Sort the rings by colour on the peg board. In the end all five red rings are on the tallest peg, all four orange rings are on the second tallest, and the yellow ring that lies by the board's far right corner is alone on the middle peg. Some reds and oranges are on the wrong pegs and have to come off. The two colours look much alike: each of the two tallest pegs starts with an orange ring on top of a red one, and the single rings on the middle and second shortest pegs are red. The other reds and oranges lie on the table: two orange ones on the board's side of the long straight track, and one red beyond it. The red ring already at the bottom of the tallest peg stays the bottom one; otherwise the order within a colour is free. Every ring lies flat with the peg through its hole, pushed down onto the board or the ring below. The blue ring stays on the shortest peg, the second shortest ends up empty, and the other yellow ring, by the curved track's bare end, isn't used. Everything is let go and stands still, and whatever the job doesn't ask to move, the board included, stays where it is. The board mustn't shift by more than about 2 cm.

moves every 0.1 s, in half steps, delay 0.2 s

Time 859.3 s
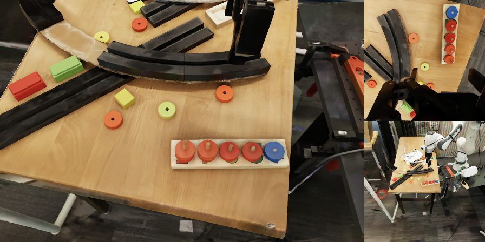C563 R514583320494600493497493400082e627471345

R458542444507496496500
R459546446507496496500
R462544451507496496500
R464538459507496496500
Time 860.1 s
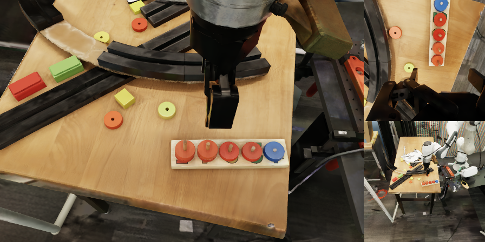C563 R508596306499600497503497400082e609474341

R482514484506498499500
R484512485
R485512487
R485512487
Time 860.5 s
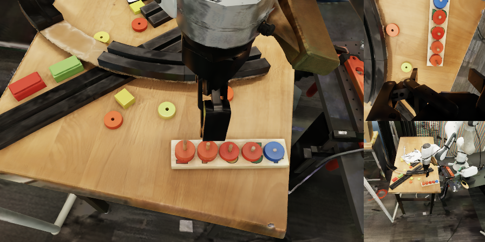C563 R506599304500600498505498400082e605475340

R488508491
R488504492
R488500494
R488498494
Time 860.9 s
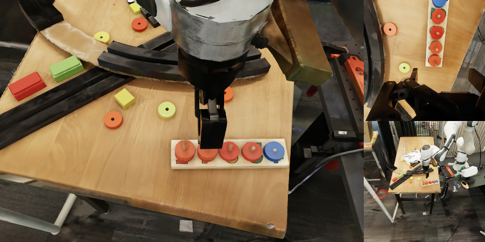C563 R505601303501600499505499400082e603476339

R489498496
R493498495
R495500497
hold
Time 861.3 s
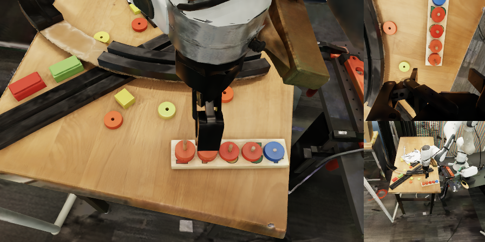C563 R505601302500600499505499400082e602476339

hold
hold
hold
hold
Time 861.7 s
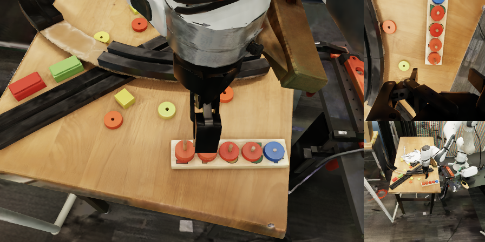C563 R504601302500600500504500400082e601476339

R494508501500500500472
R486518501500500500472
R480548501500502500474
R476574501500502500484
R480564503500502500494
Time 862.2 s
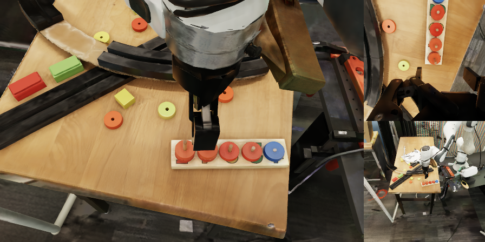C563 R503602302500600500504500400064e600477338

R482574504
R485574506
R487568505
R489566505500504500500
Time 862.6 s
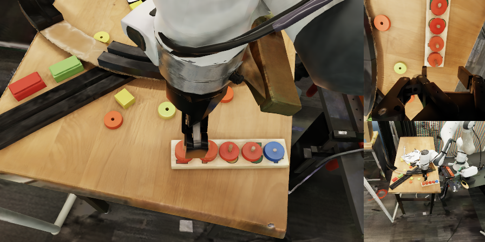C563 R501612301500600500504500400053e593480337

R491558504
R491548506
R493536506
R493528506
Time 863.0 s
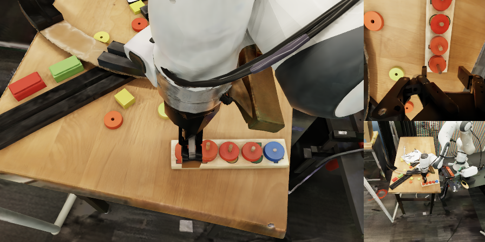C563 R500622301500600499503499400053e587483336

R495524505
R495522505
R495520505
R495518505502502500500
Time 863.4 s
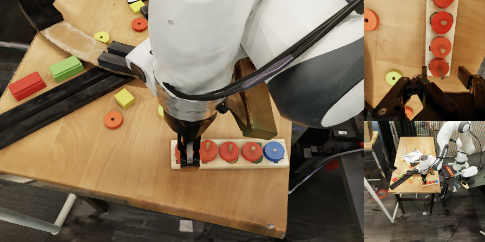C563 R500627301500600499502499400053e584485335

R495518505
R495518505
R497512507
R497508507
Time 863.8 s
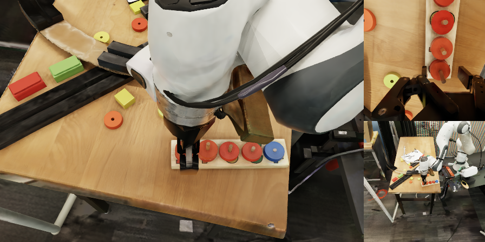C563 R500629301501600499502499400053e582487335

R497502507
R495500507
R497500507
R497500507
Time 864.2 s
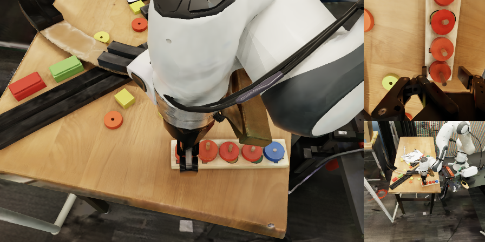C563 R500631301501600499502499400053e581488335

R499500506
R499500504
hold
hold
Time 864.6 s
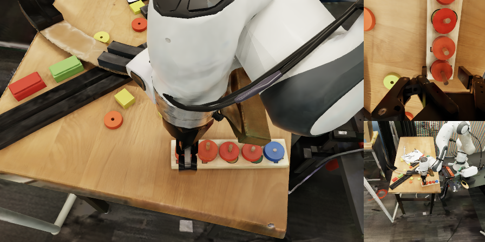C563 R500631302500600500502500400053e581488334

hold
hold
R502500500500500500466
R502500500500500500466
R502500500500500500469
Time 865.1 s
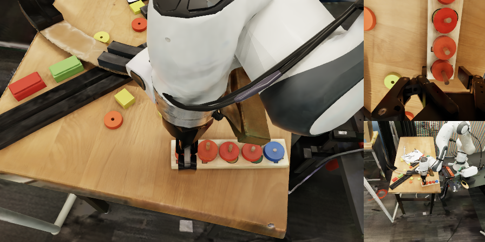C563 R499631302500600500502500400052e581488334

R500500500500500500479
R500500502500500500485
R500500502500500500485
R500500500500500500485
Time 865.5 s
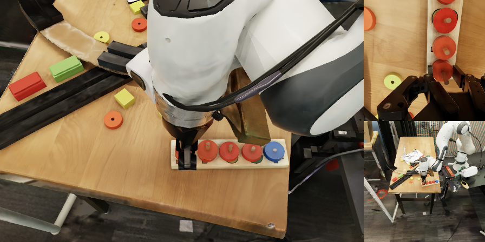C563 R499631302500600500502500400035e581487334

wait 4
R504496501
R509492502
R511486504
R515478505
R515458505
R515442505
R513418505
R513400505
R486414503
R461432499
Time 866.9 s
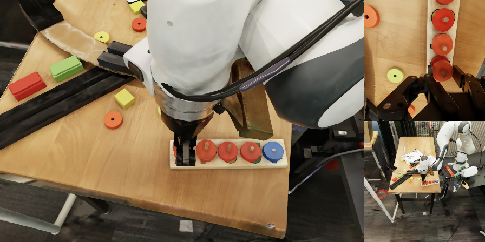C563 R498625302498600500502500400035e584485335

R444482496
R437526496498500492490
R442554497498498492490
R456574498498498492490
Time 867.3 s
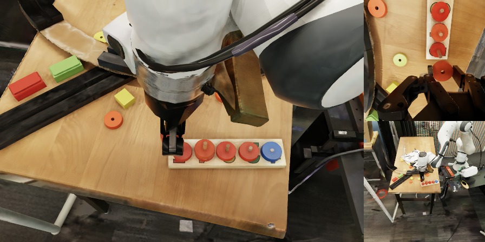C563 R493615302496600501501501400035e586484336

R467574497498496492490
R474566496497496497490
R478548495498494498490
R483538496498494498490
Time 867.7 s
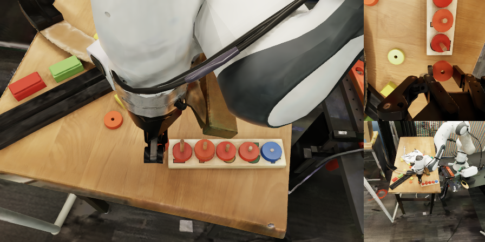C563 R488625302499600501499501400035e578489334

R485530497498494498490
R487524499
R490522500
R492522500
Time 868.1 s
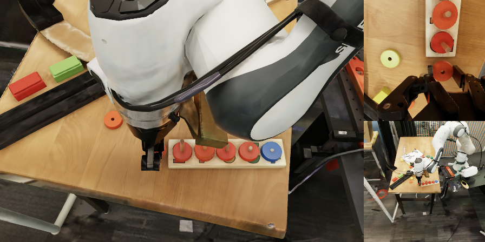C563 R486631302500600500499500400035e574493333

R492516500
R492516500500494500490
R492516500500494500490
R492514500
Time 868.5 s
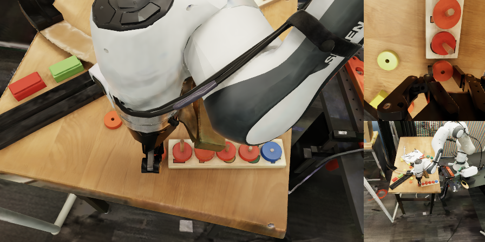C563 R486634302500600500499500400035e573495333

R491510498
R491506498
R491502498
R493502497
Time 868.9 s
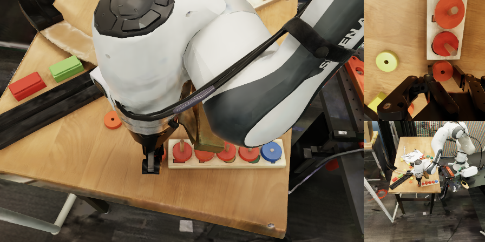C563 R486636302500600500499500400035e572496333

R493502497
R496502499
hold
hold
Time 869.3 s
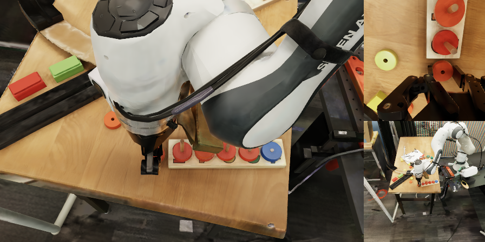C563 R485636302500600500500500400035e571496333

hold
hold
hold
hold
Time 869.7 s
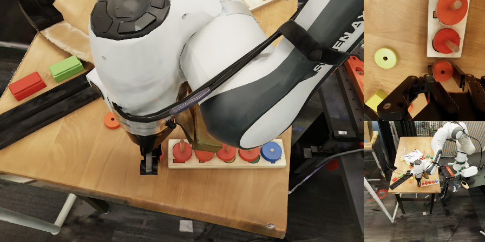C563 R485636302500600501502501400035e571496333

R502498498498500498519
R502498498498500498519
R502498498498502498519
R502498500500502498511
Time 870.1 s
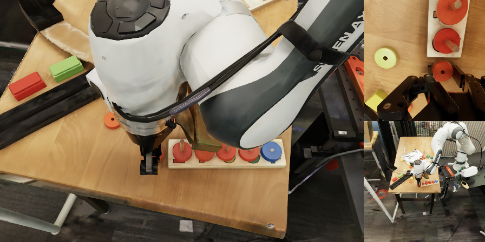C563 R485636302500600500502500400039e571496333

hold
hold
hold
hold
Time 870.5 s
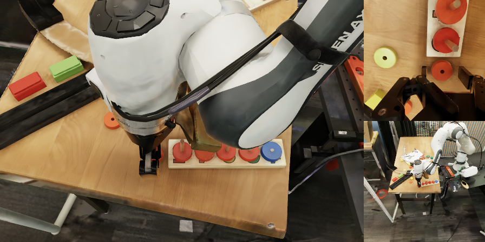C563 R485636302500600500501500400054e571496333

hold
hold
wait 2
R502486500
R502474500
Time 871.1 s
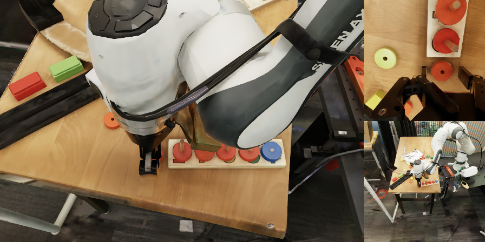C563 R485636302500600500501500400054e571496333

R522450499
R545430500
R576432501
R599442504
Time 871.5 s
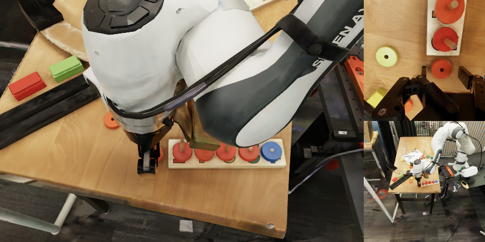C563 R485634302501600500501500400054e572495333

R604458507
R600474508
R588486507
R573494504499504506500
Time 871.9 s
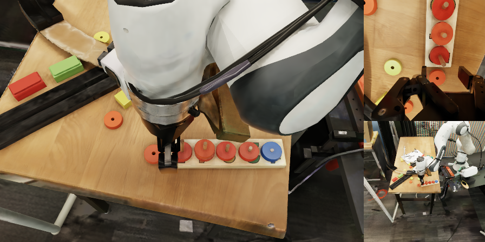C563 R495627302502600500502500400054e580488334

R558496501497506507500
R543502500497506507500
R533506499497506507500
R524508499497506507500
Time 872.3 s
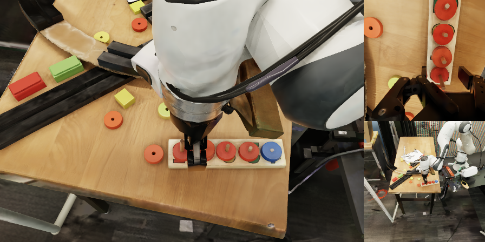C563 R504627302503600501503501400054e585485335

R522510497497506507500
R518508496497504507500
R513510495499504506500
R509512494499504506500
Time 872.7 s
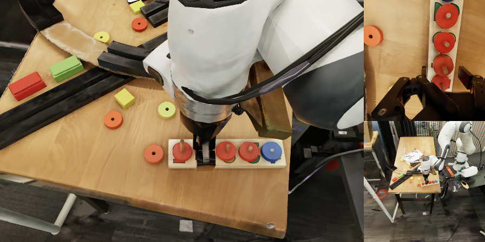C563 R507629303503600501502500400054e585484335

R507510494499504506500
R503508495500504508500
R501506496500504508500
R502506498499504506500
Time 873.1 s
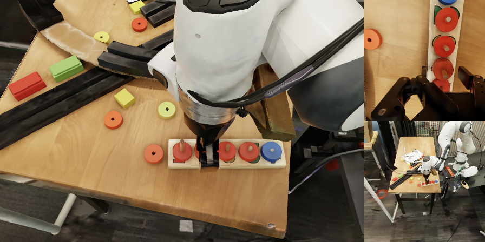C563 R508630303503600500502500400054e586484334

R502504498499504506500
R500504500499504506500
R502504500499504506500
hold
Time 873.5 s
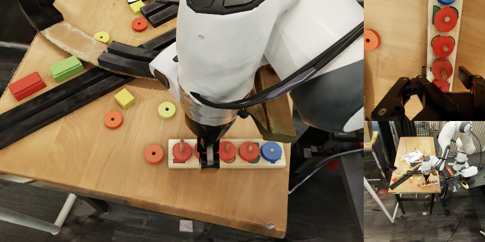C563 R508630302502600500501500400054e586484334

hold
R499498504
R499496504
R498496502
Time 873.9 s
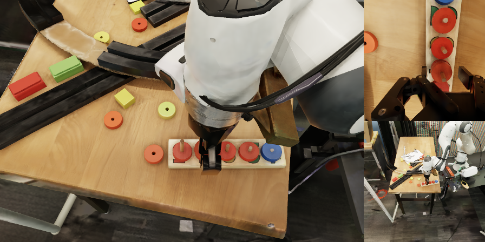C563 R509631302500600499500499400054e586484334

R498496500
R500496500
R500496500
R500496500
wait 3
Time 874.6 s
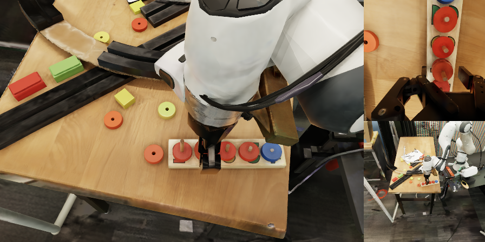C563 R508631302500600500500500400054e586484334

hold
hold
R502500502502498498466
R502500502502498498466
R502500502500500498468
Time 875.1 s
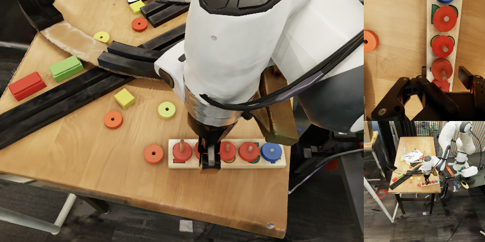C563 R508631302499600500500500400053e586484334

R502500502500500498479
R502500502500500498486
R502500502500500498486
R502500502500500498486
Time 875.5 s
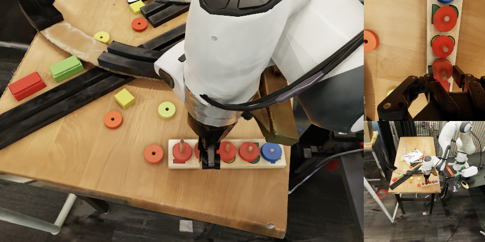C563 R508631302499600500500500400034e586484334

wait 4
R504496501
R508494500
R513486501
R516480500
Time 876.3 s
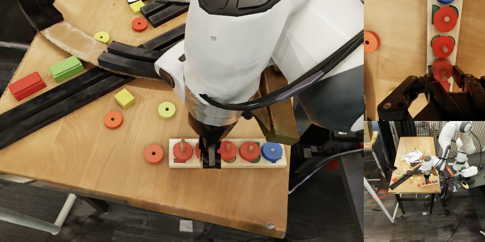C563 R509630303500600500500500400034e586484334

R515464501
R512452499
R507430503
R505414505
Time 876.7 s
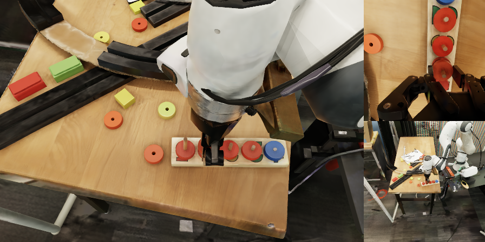C563 R510628303501600501499501400034e588483335

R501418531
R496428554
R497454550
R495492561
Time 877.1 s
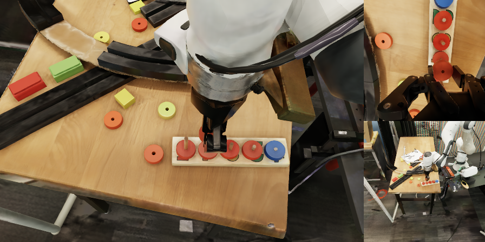C563 R509617306501600501499501400034e595479337

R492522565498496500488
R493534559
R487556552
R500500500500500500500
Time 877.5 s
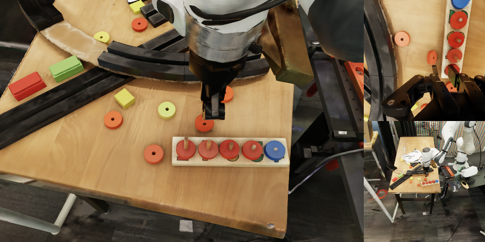C563 R509614315502600501499501400020e599477340

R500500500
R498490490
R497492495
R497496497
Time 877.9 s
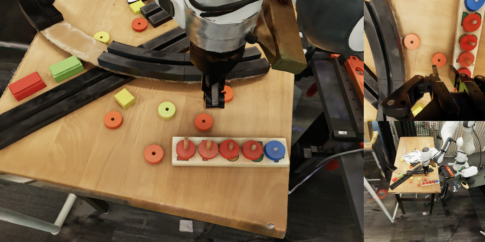C563 R510616320503600501500501400020e598477341

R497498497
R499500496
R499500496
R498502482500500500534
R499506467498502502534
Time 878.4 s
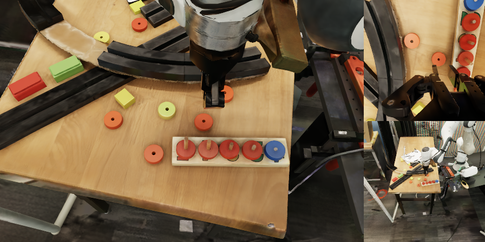C563 R510616320503600501500501400020e598477341

R499518443498502502531
R497532423498502502522
R494536428498502502512
R490552437
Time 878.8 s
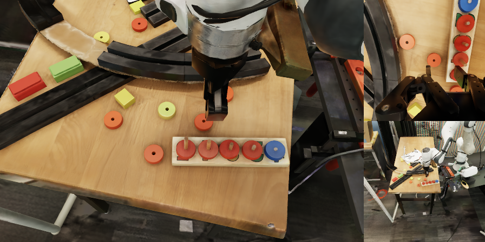C563 R511616316503600501500501400046e598477340

R483560451499502504500
R478562460499502504500
R476556468
R476550477
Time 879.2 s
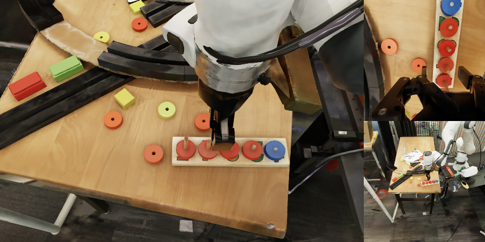C563 R513620307502600500500500400053e596479337

R478546483499502506500
R478542486
R481538488
R483536489
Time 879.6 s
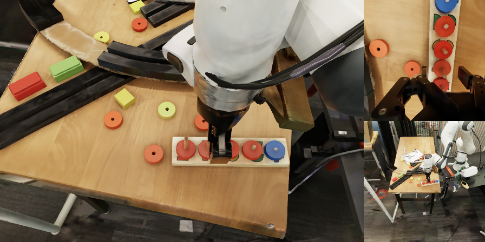C563 R512626304502600500499500400053e591481336

R481530490
R482530492
R482532492
R482530492
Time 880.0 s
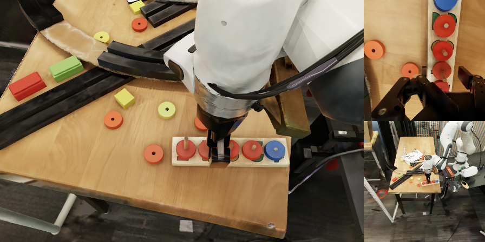C563 R512629304502600499498499400053e589482335

R482526494
R480522494
R480518494
R480516494
